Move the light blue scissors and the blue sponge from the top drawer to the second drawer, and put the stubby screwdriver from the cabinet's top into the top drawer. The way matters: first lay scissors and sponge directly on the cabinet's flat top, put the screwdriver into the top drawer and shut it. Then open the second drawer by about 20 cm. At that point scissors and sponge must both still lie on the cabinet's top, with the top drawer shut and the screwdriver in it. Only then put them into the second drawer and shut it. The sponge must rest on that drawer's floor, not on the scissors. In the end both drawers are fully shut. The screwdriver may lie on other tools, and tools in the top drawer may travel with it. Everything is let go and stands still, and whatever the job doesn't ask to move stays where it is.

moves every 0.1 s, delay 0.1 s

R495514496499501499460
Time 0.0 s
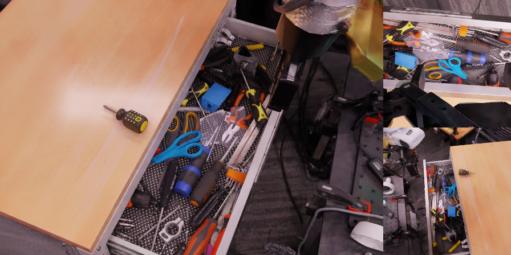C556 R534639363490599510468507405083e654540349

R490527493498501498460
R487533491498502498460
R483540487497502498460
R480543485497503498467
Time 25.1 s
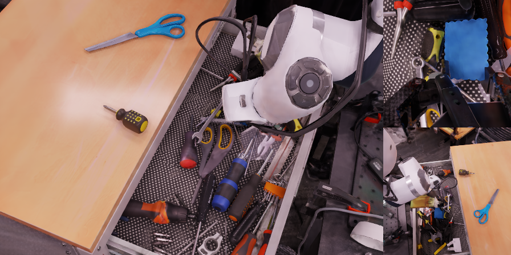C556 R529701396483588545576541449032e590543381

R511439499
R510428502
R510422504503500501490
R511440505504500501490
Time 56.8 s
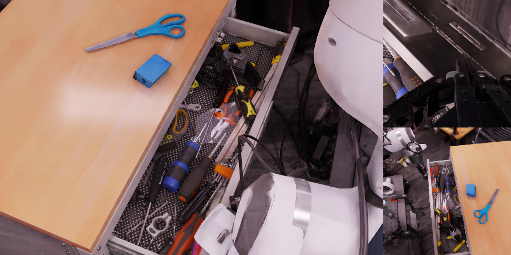C556 R518701338492574566511567426000e570556348

R445500509516491511500
R441500510517490511500
R438500511519489512500
R445500508516490511500
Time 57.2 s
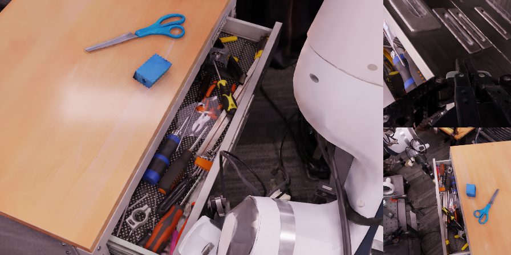C556 R508701342483562577513579440000e566562343

R441500509516490511500
R440500509515490511500
R447501506512491510500
R448501505508493508500
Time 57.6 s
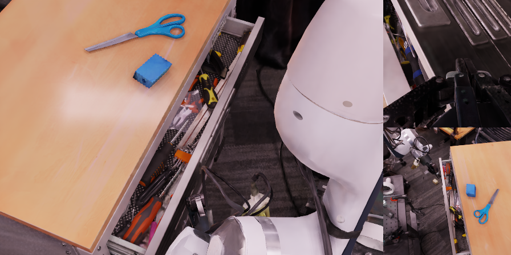C556 R499701346475550583513586451000e562567340

R451501504505495506500
R454501503502496505500
R460501501502496504500
R463501500502495503500
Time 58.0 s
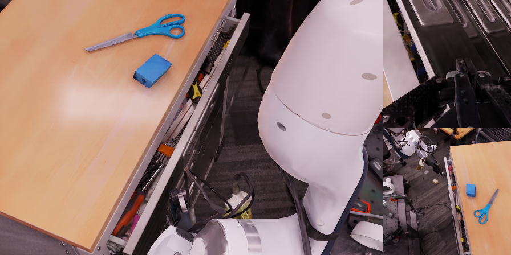C556 R491701350473546585510589455000e560571339

R465501499501495503500
R467501498501495503500
R468502498501495503500
R468502498501495503500
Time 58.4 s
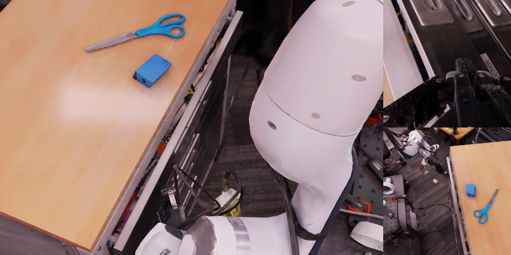C556 R487701351473545585509589456000e559573339

R468502498501494502500
R468502498500494502500
R470502498500494502500
R473502497500495503500
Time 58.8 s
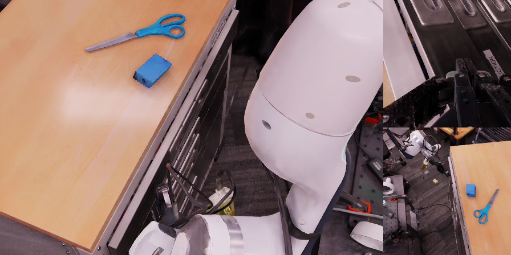C556 R485700352473544585510590457000e558574339

R475502496500495503500
R476502495500495503500
R477502495500495502500
R477502495500495502500
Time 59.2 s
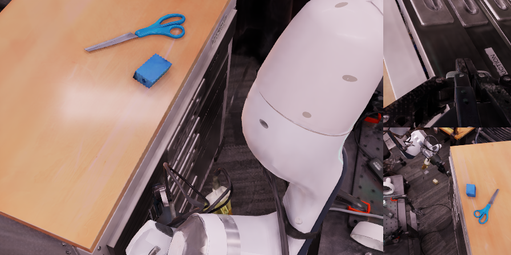C556 R483700352472544585510590457000e558574339

R479502495500495502500
R484502496499496502500
R489502497499497501500
R489502497499497501500
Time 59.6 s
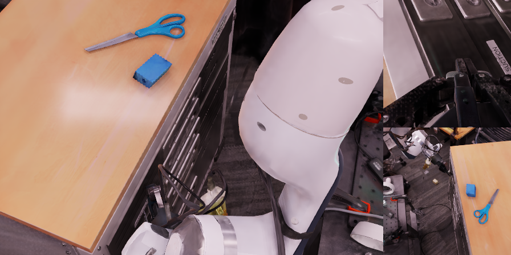C556 R481700352470543585510590457001e557575339

R489502497499497501500
R489502497499497501500
R489502497499497501500
R489502497499497501500
R489502497499497501500
R489502497499497501500
R489502497499497501500
R489502497499497501500
R503505496499497501527
R517507496499497501527
R523514508499497501525
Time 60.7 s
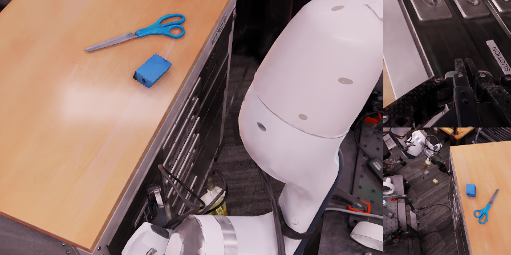C556 R481701352470544585510590457006e557575339

R528519521500499502516
R532522532500501502508
R535526539
R536528541
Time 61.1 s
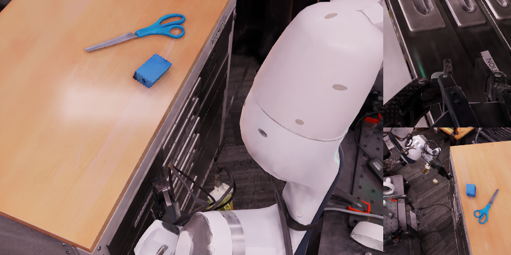C556 R484706356467543584511590458027e557576339

R537528540
R538527539
R538526539498502500500
R538526538498502500500
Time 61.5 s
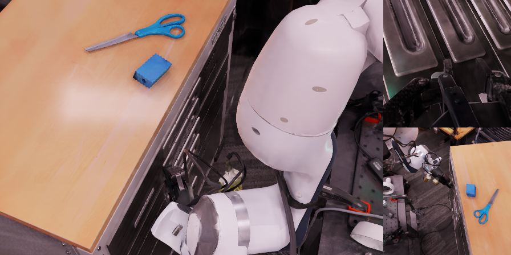C556 R489714368466542584511591459027e555578342

R531525535498502500500
R525523531497503500500
R521518523497503501500
R514514516497503501500
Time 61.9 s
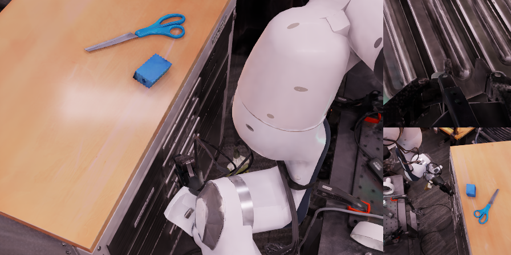C556 R493722379466542584511590459027e552581345

R509511511498503501500
R507507507498503501500
R504507507498503501500
R501507507498503501500
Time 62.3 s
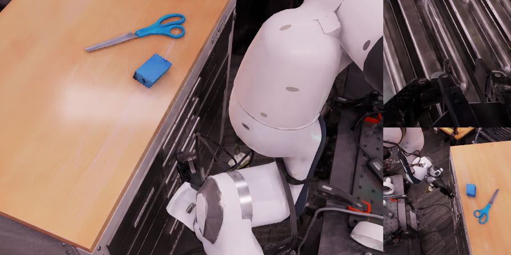C556 R494724381467543584512590458027e551583346

R499507508498503501500
R498506508
R499503507
R500503506
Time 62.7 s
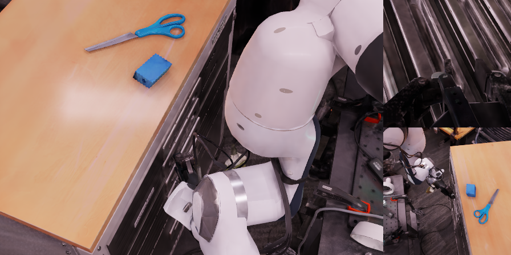C556 R492727382467544584511590457027e550585346

R502502505
R504503504
R504504504
R504504504
R504504504
R504504504
R504504504
R504504504
R504504504
R504504504
R504504504
R504504504
R504504504
R504504504
R504504504
R504504504
R503499505
R503494506
R503494506500502501473
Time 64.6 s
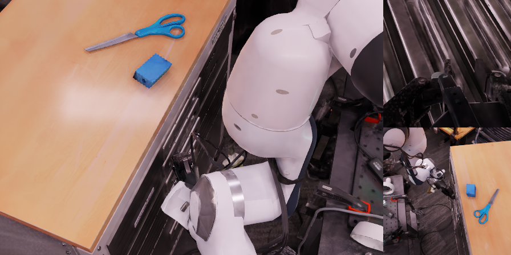C556 R492727382467544584511590457027e550586346

R503494506500502501473
R503494507500502501475
R503497506499502501484
R503498505499502501486
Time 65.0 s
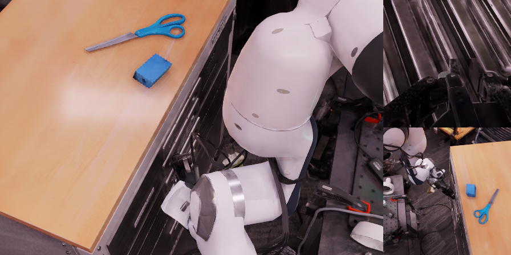C556 R491726383467543584511590458015e550585346

R503498505499502501486
R503498505499502501486
R503498505
R503498505
R503498505
R503498505
R509498503
R514498501
R525498497
R535498493
R547498489
R560498484
R570498480498503501490
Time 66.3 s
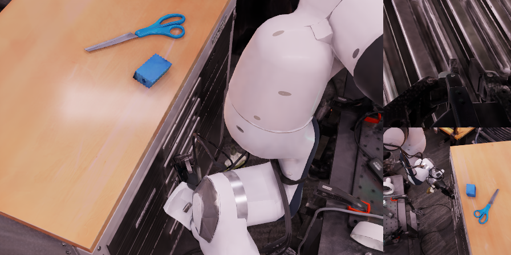C556 R494726381466542584511591459014e551585345

R576498478498503500490
R576498478497504500490
R575498478497504500490
R565498482497505500514
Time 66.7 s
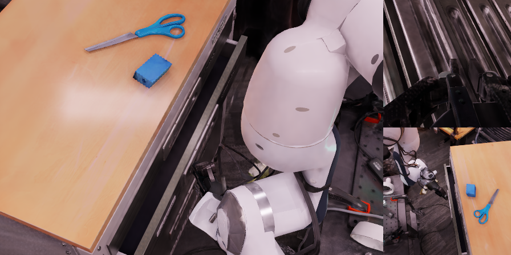C556 R506726376464541584512591460014e552583341

R556498486497505500513
R546497483496505500513
R539494482497506500506
R526477476493508501500
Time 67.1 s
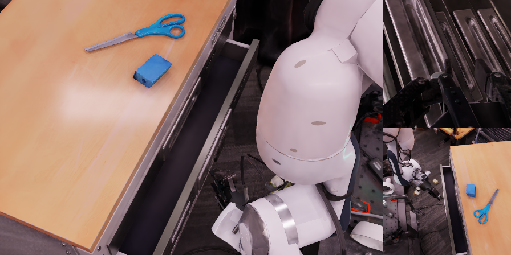C556 R514728371464544583512590458027e554581339

R516460471489511502500
R506446467483514503477
R501437467479515501477
R500440476477516499479
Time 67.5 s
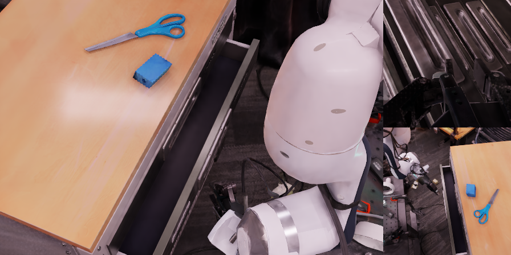C556 R511721361468551580506585448020e557575340

R502447485476516497489
R504455491475516496500
R506462492475515496500
R513474495482511496500
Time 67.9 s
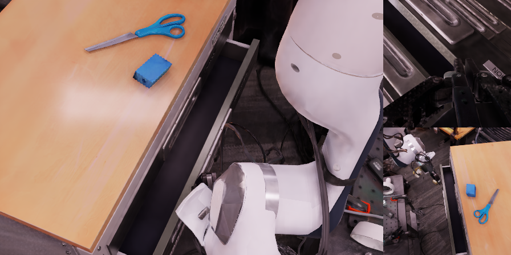C556 R501705354478571567496568427005e566560349

R521484497489508496500
R528494498495505496496
R532500497497505496514
R531501497498504497500
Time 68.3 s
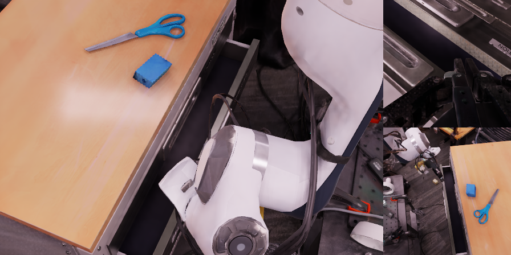C556 R499701354480576562494562422002e569555353

R529500498498504497500
R524498500499504498493
R517497502500503499485
R509497502500502500487
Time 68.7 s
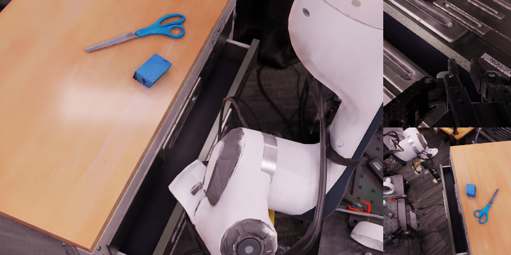C556 R505702352484578561494561421009e571554353

R503498502
hold
hold
R498502499
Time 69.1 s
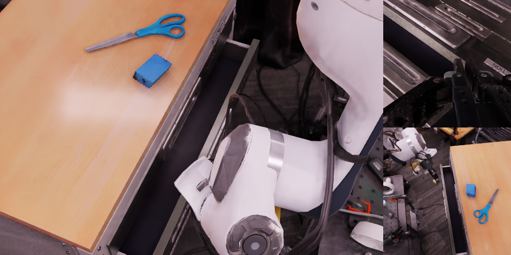C556 R507701353485578561493561421004e572553354

R499502499
R499502499
R498502499
R498502499
R498502499
R498502499
R498502499
R485505501
R472508503
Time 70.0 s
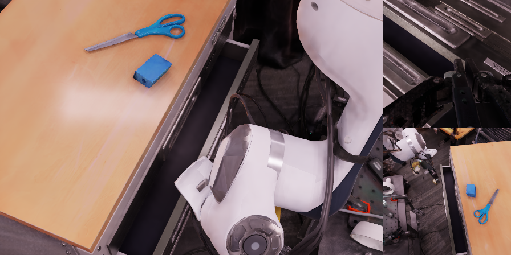C556 R506701353485578561493561421004e571553354

R459511506
R452514509
R457519514
R464522517502498498496
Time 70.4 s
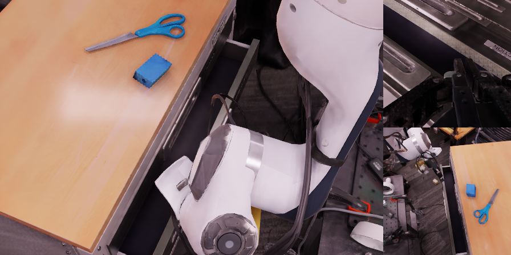C556 R497703354484578560491560420004e568557354

R475524518502498498514
R482524518502497499500
R486523518501497499500
R487522518501497500492
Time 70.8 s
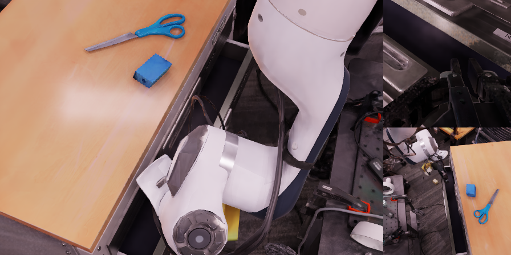C556 R491710359486578561491561421019e561564355

R490520516501497500486
R493518513500497500488
R499513506
R504508501
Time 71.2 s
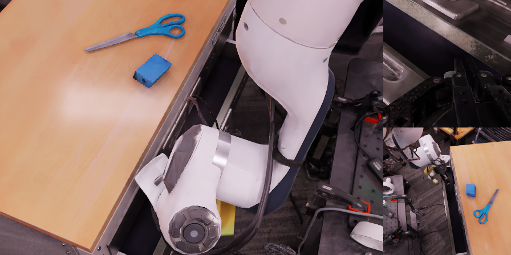C556 R491714362487578561492561421004e559567356

R509505498
R514505496
R519505494
R523505492
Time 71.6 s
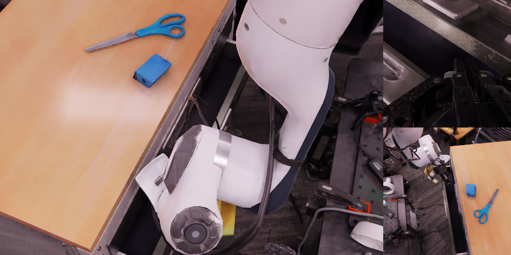C556 R491714362486578562492561421004e559566356

R533505489498496494496
R540505487496494487514
R548505485495493480500
R555504484493493475500
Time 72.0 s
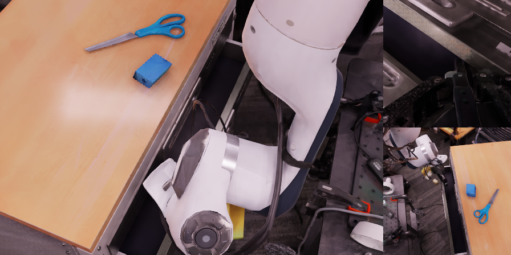C556 R497714359489579560498560420012e560565356

R558505481491492472493
R559505480491492471486
R556503482493493475488
R552499487495494479500
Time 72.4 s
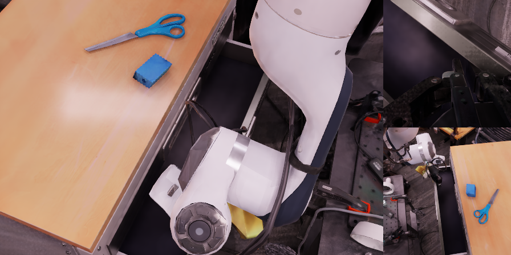C556 R509716352506585552517550415004e561563359

R546497491497495486500
R543496492499496491500
R533495496500497494500
R526495499500498496496
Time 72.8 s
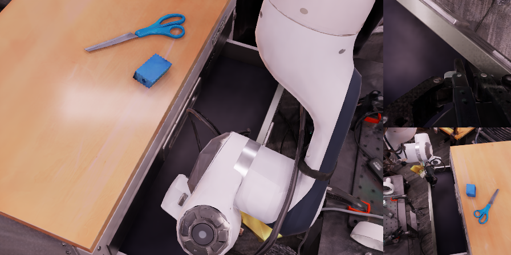C556 R517716349513586550524546414004e562563359

R517490502500499497514
R511485503
R506473503
R504463502501499498493
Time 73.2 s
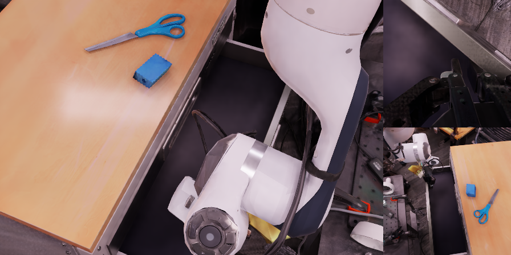C556 R520715348514586549525545414019e564560359

R503453502501499498486
R500445503501498498487
R501456506
R503469508
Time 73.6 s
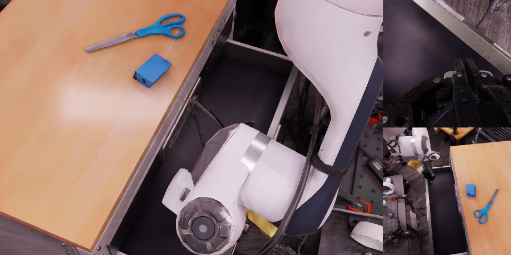C556 R518706346515586548525544414004e568556359

R507483509
R509491508
R508494506
R506494505
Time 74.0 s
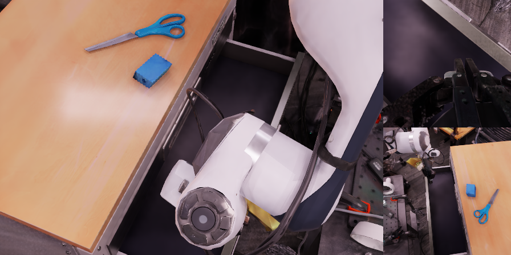C556 R518701348515586549526544414004e572553359

R502494503
R500495501
R500497500
hold
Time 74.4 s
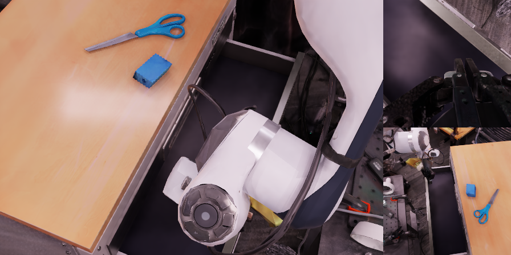C556 R520700349515586549527545415004e573552359

hold
hold
hold
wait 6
R495488511498499501540
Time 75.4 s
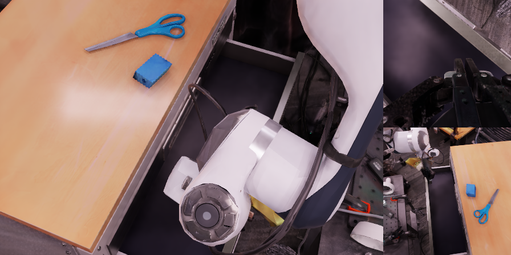C556 R520699349515586550527545415004e574551360

R491474522495499501540
R486457535491498502540
R484444544488497504540
R484437548487495505537
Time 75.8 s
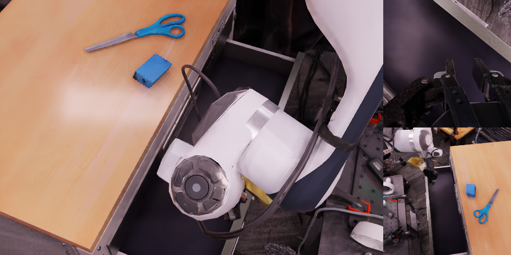C556 R517694354516588545527540413027e578548362

R486434549487495505529
R486437548488494505521
R485441548488494505513
R482455545490494505505
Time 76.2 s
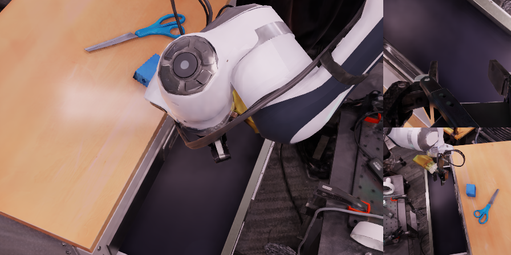C556 R511673371512594532529528408061e594539364

R480468544491495505500
R478478541491496505500
R482487528493497504500
R477492528494497503500
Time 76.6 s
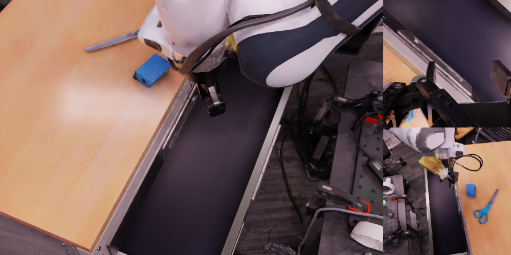C556 R507664384508597524531521407061e601537365

R473495530494497503500
R467497535494497503500
R470500529495498503500
R468504531494498502500
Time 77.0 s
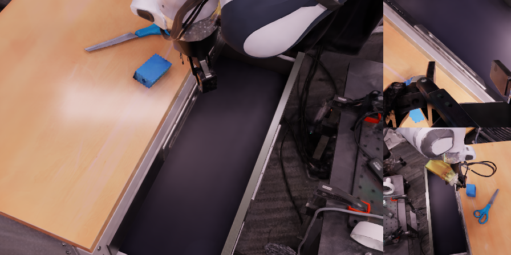C556 R503662393506598520532517407061e600537368

R466506533494498502500
R463505537493497503500
R468505531495498502500
R467505533494498502500
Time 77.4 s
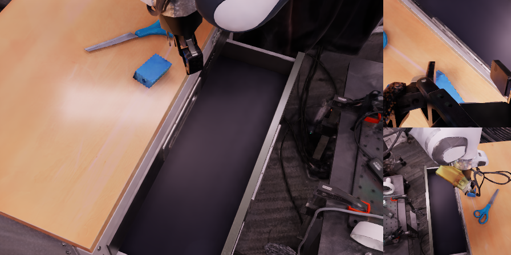C556 R497662403504599515534513407061e595539373

R466505534494498502500
R463504539494497502500
R470504532495498501500
R470505534495498501500
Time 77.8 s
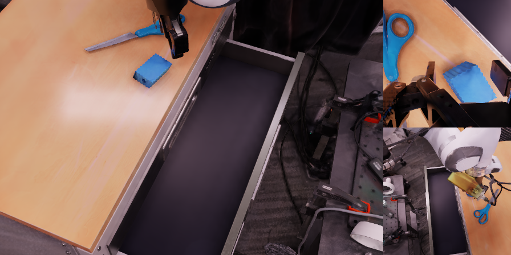C556 R489662412502599510535509407061e590543378

R470505533495498501500
R470504534495498500500
R472504533495498500500
R478504524496499500500
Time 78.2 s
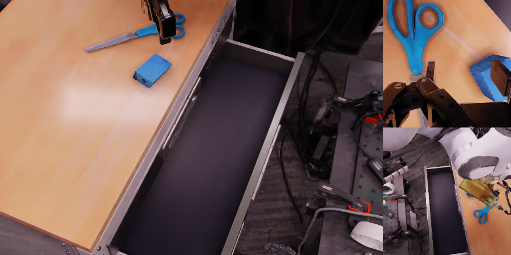C556 R484662421501600506536505407061e586546384

R480505520497499500500
R483504518
R484503517498499500500
R485503516
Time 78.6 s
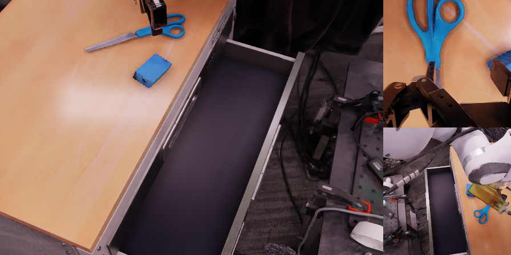C556 R480663425500600503537503407061e583549387

R487503516498499500500
R488503515
R488503514498499500500
R489503514
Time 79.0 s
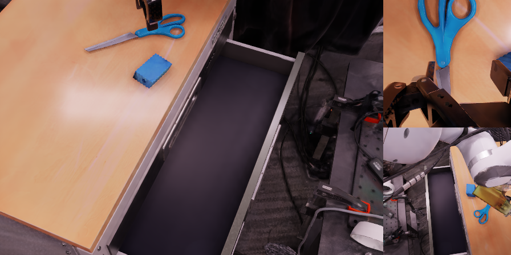C556 R478663428500600502537502407061e581551389

R490503513
R492504511
R493504508
R494504506
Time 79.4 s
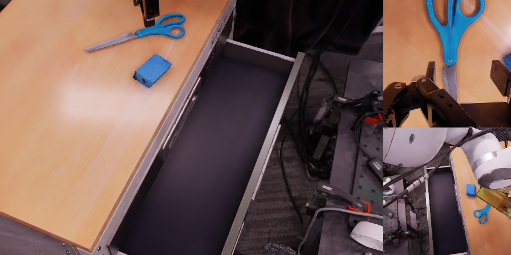C556 R477663430499600501538501407061e580552390

R495503506
R495502505
R496502505
R497502503
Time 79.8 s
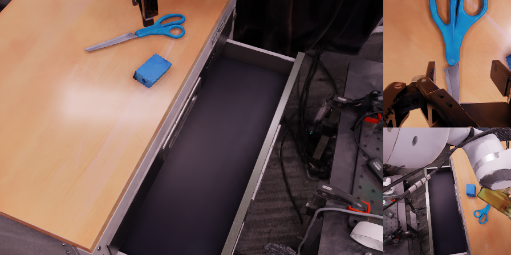C556 R476663431500600501538501407061e579553391

R498502501
hold
hold
hold
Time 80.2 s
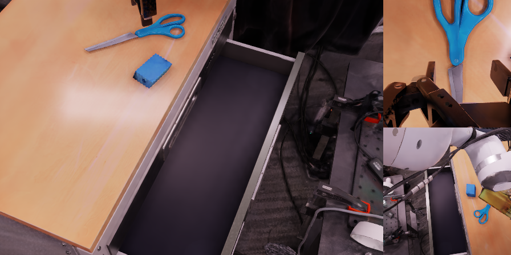C556 R475664432500600501538501407061e578554392

hold
hold
R502499501
R502499501
hold
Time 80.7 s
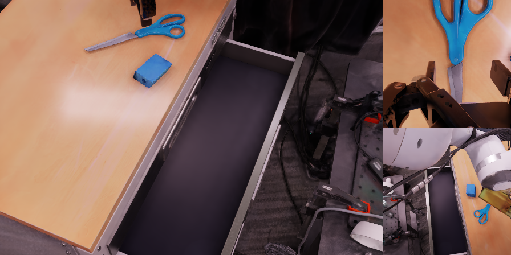C556 R475664432500600501538501408061e578554391

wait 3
R493506496
R486513493
R477520491
R470527490499501500500
R474531495
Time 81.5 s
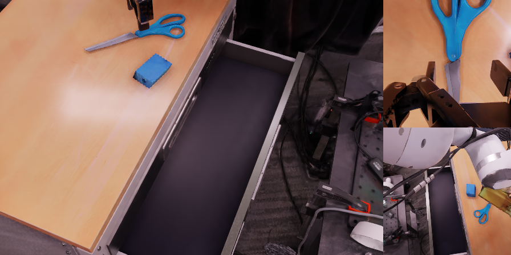C556 R472667429500600500539500408061e576556392

R481533500
R487529504
R490523506502502501500
R491515506502502502500
